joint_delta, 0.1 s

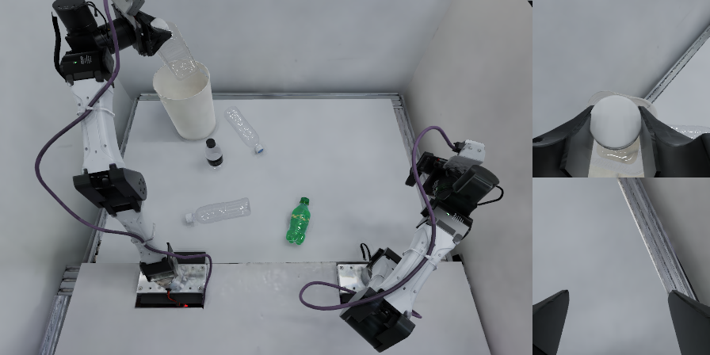R joints -43 40 44 -29 -24 -7, 232 -429 264, 88 -26 -39, -30 -95 -5, 88. L joints 12 111 137 -30 57 22, 511 276 501, 71 -70 -5, -68 -67 -30, 38. Camera -160 18 956, 48 0 -88, 0 -100 0

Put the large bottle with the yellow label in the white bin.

L517516514502527518462
